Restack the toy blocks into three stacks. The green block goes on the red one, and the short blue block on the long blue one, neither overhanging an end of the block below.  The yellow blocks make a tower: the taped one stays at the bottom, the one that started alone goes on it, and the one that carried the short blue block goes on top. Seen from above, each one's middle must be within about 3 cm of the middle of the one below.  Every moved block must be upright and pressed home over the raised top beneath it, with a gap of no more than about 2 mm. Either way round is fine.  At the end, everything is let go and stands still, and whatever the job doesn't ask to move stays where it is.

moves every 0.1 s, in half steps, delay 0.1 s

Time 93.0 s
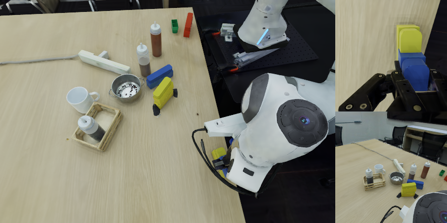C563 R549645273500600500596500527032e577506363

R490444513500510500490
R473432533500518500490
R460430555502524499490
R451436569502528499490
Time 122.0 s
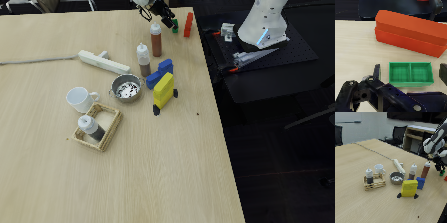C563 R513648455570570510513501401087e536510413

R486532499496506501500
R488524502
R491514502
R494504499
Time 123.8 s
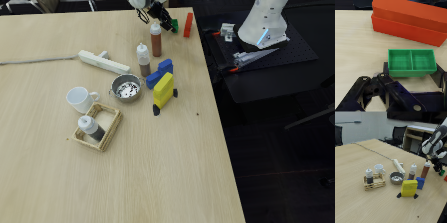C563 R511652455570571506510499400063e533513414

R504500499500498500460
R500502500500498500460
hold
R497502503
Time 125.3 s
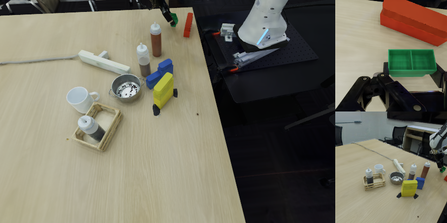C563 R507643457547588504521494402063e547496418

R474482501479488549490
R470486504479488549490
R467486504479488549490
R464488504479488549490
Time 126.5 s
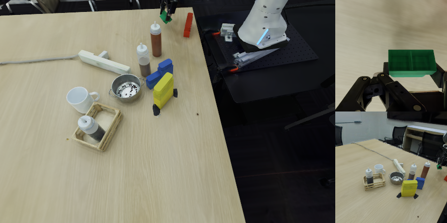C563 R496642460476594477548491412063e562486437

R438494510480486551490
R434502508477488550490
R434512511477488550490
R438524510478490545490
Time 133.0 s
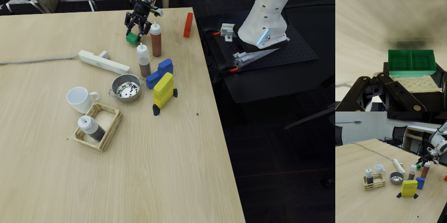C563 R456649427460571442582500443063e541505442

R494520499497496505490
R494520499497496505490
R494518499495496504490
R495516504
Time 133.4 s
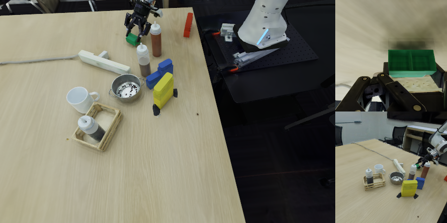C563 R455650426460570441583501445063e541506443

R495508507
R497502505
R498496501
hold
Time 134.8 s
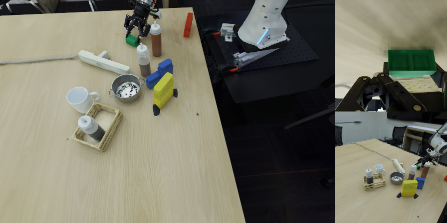C563 R455652426460569439584501445069e539508444

R504496502502502499518
R503496503502502499506
R503496503
R503498503
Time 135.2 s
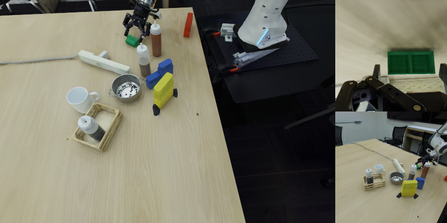C563 R454652426460569440584501445087e539508444

R504498502
R504498502
R503500500
hold
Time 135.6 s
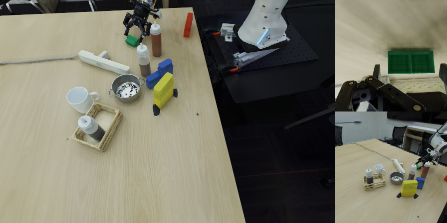C563 R455651427459569440583501445087e540508443

hold
R500494500505500496500
R500486500510500494500
R502478499521500488500
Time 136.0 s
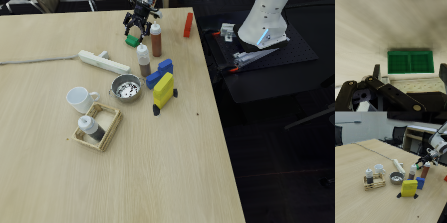C563 R455651427460571442583501444087e540506441

R504470499529498481500
R507468496535496476500
R509466498536494475500
R510476499536494475500
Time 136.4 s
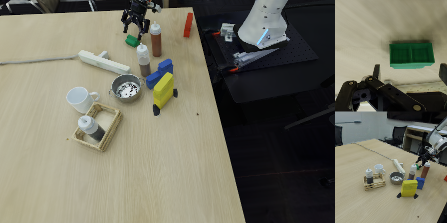C563 R454647427467583454582501442087e542502434

R513490503536496475500
R514502507536496475500
R512508508536496475500
R511510509536496475500
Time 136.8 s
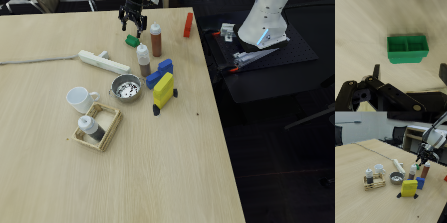C563 R455644427478593470582501442087e544499423

R508510509536496475500
R506510510536494475500
R505512512538494474500
R505516512537494472500
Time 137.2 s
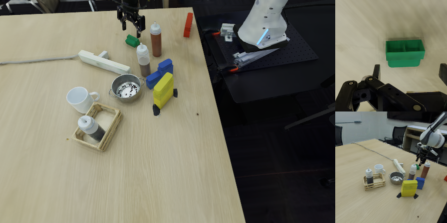C563 R456643427488598485581502442087e544499415

R502520514538494471500
R494524518540494469500
R487528522542494470500
R484530524542494470500
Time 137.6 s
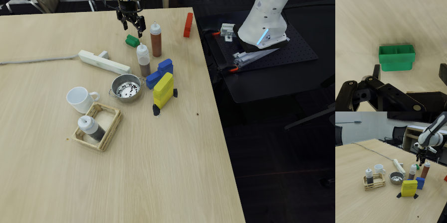C563 R459641426502600503581500442087e545500404

R482530525545494470500
R482528528545494470500
R480524529547494469500
R480522529548492470500
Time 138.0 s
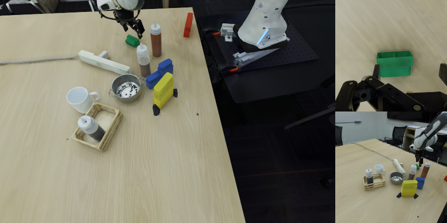C563 R460642426515597520581499441087e543507395

R479520531548492470500
R479522531548492470500
R480524532550492469500
R479526534551492470500
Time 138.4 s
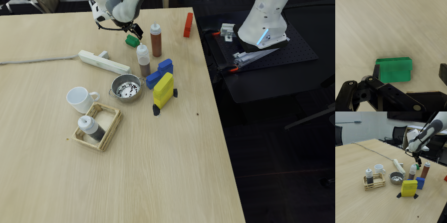C563 R461643426527589536581499442087e541515388

R479528534551492470500
R479528531551492470500
R479528531551492470500
R478532529542492478500
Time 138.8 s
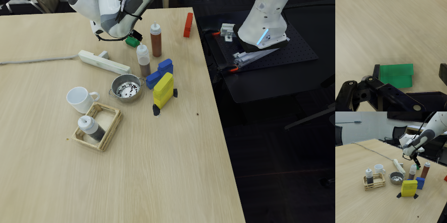C563 R461644427538577551581498441087e537527384

R476534528530492486500
R479532528521492490500
R483528530516494492500
R488524529515494493500
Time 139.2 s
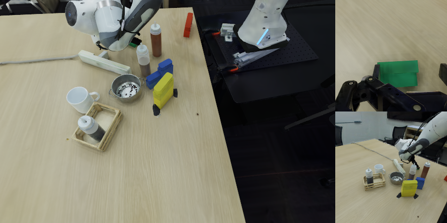C563 R460648427540572557582500442087e535536383

R488522526512496493500
R489524525512494493500
R491526523512494493500
R491524523512494493500
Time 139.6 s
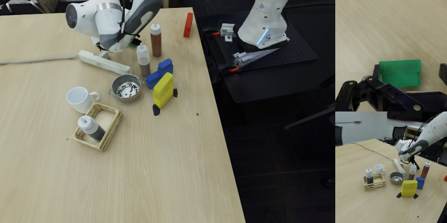C563 R459649427540571558582500442087e534537383

R492522522510496494500
R492520522510496494500
R494520524510496494500
R492520522509496492500
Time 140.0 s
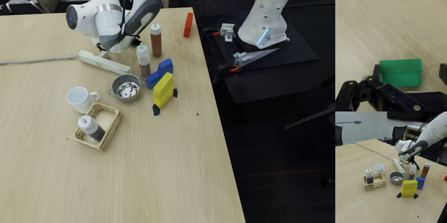C563 R459649427540571558582501442087e534538383

R492520522509494492500
R491520518508494494500
R488516510506494498500
R489506499
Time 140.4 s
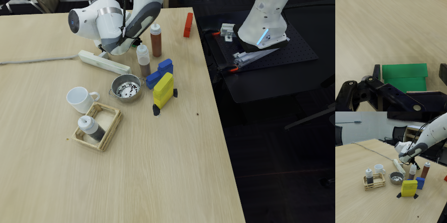C563 R459652431542567561582500443087e533541384

R488496492
R494490490
R496488493
R503492497
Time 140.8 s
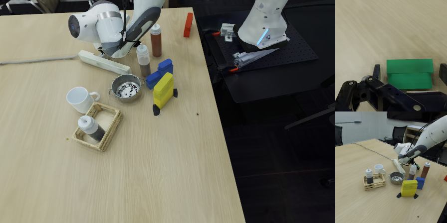C563 R457653430540567562583501445087e532543384

R506494501
R507496502
R507496502
R507496502
R507496499
R507496499
R507496499
R506498498
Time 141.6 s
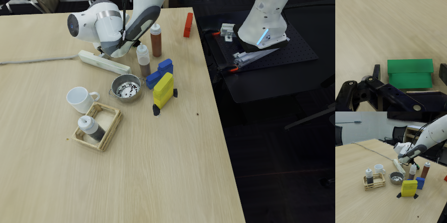C563 R458652431541567562583501444087e532543384

R503500497
R502502496
R500502497
hold
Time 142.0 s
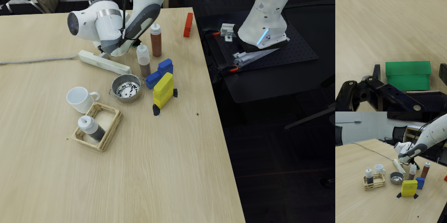C563 R458652430541567561583501444087e532542384

hold
R496502501
R496502501
hold
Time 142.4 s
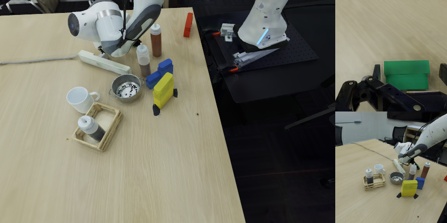C563 R458652430541567562583501444087e532542384

hold
hold
hold
R494500499502500499491
R492500496502500499491
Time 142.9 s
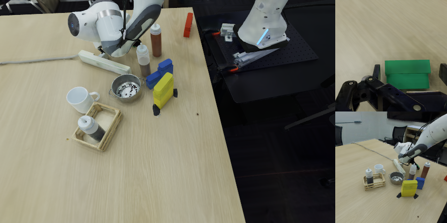C563 R458652430541567562583501444087e532542384

R492500496502500499460
R492500496500502500460
R492500496500502500460
R492500496500502500460
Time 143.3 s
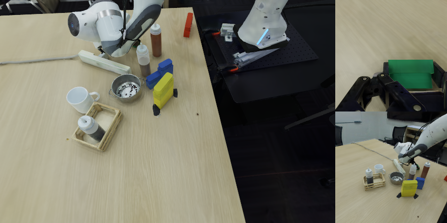C563 R458652430541567562583501444063e532542384

R492500496500500500460
R492500496500500500460
R492500496
R493502498
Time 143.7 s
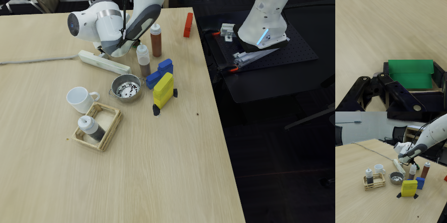C563 R458652430540568562583501445063e532542384

R497502500
R500504503
R500492503
R500482503
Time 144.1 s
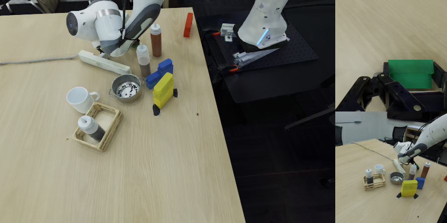C563 R457651430540568562583501444063e532542384

R500476500491500505490
R500472500479500512490
R503468500469500519490
R513466500460500523490
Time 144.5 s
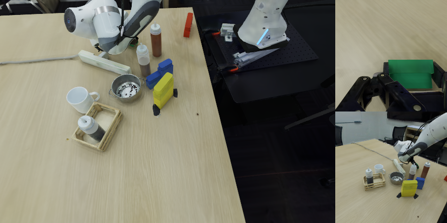C563 R454649430537571560583504445063e533538385

R525474495454500523490
R532482491451500523490
R535492486451500523490
R536498483451498523490
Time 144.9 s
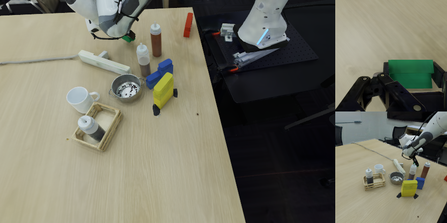C563 R453646432527585546583504444063e535525388

R534500482451498523490
R533498483452498524490
R530496483454498526490
R528492484454498526490
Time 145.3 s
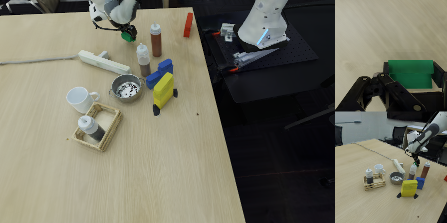C563 R453647431516595528582503443063e538515395

R527490485455498524490
R527488488457498526490
R525486489458498527490
R525486489458498527490
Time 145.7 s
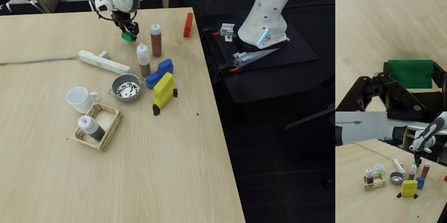C563 R453648430505600508582501443063e539508404

R526484491459498526490
R526484494461498528490
R526482497463498528490
R527484498463498528490
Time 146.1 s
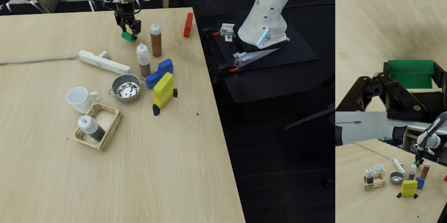C563 R453648429492599487582499443063e540504416

R528484500465498527490
R527486501468500527490
R527490504468500527490
R528498503469500526490e519490585
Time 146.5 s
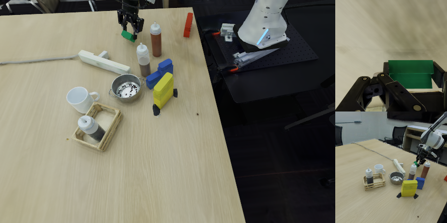C563 R453647429479592467582499443063e541502429

R530504501469500526490
R530508501468500524490
R528516500467500523490
R526524497467500523490
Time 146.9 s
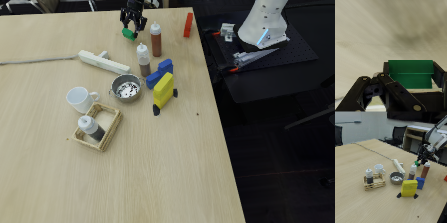C563 R453645429467581452582500443063e543502440

R525532495477500514490
R520538493488500507490
R515536493495502504490
R514538501
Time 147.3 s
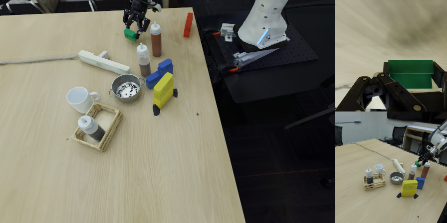C563 R454647428463575444583500444063e544504446

R500500500500500500490
R500500500
hold
R506502501
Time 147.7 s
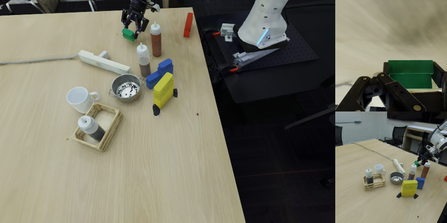C563 R452645428462574444583501445063e543504446

R514508501
R518510500
R518512500
R516510482
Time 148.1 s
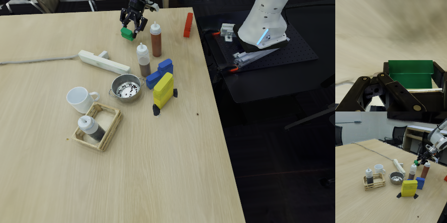C563 R451645428462574444583501444063e543504446

R512508464
R506506445
R499504433
R492506431
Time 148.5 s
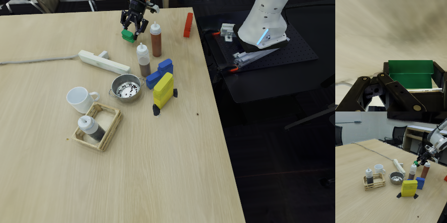C563 R452645422464573442584499446063e543504444

R485508435503504500490
R478518440503506503490
R473524449503506503490
R475526467503506503490
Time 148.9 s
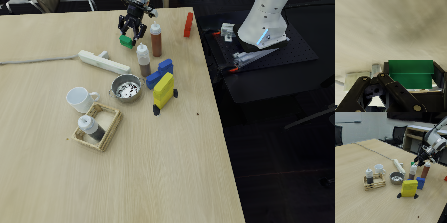C563 R451645412465574442585498447063e541505442

R473532481501506504490
R475536492501506504490
R479538497502506506490
R479538497502504506490
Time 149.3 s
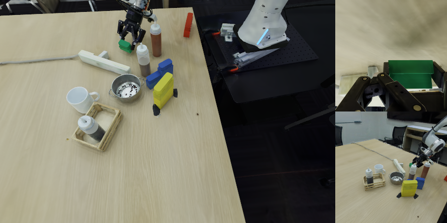C563 R450648410465573442584497446063e540507441

R482532497502504506490
R482530497504504505490
R482528500505504506490
R483528498505504506490
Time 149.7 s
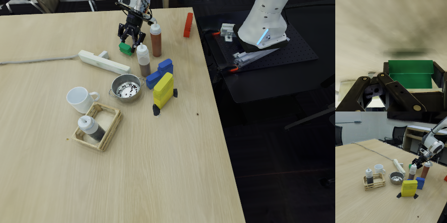C563 R450652410465573441584497446063e538510442

R483524498505504506490
R485520497505504506490
R485516497505504506490
R486512499505504506490
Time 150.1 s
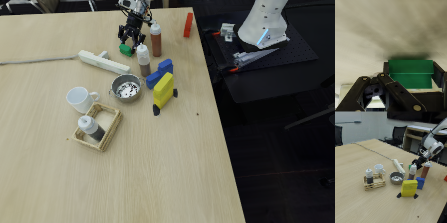C563 R449654410465573441584497446063e537511442

R487512497505504506490
R487512497505502506490
R490512498
R493510498
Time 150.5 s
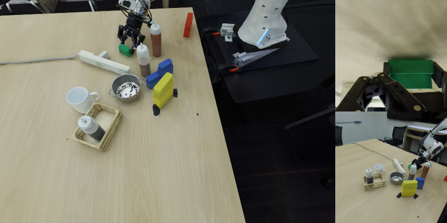C563 R448654409462573443584500445063e536512442

R497510500
R500508500
R503508500
R504508502
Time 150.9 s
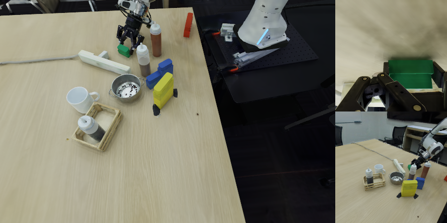C563 R447654409462573443583501445063e536512442

R504508502
R504508502
R504508502
R504508502
R504508502
R504508502
R504506502
R504506502500500497525
R504506502500500497525
R504506502500500497525
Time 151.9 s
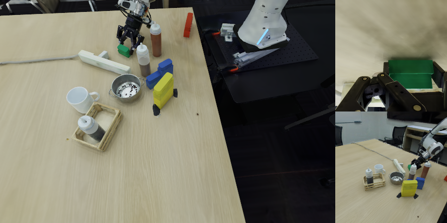C563 R448655409462573443583501445069e536513442

R503504500499500498518
R496492501498500501506
R500500500500500500500
hold
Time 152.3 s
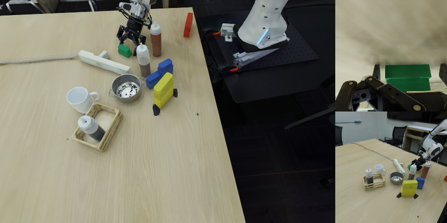C563 R449657409463574444583500445087e536513442

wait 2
R500472500
R500444500
R500422500503494500500
R502402499506488501500
R506390501511478501500
R514386498517468502500
R524390498518464500469
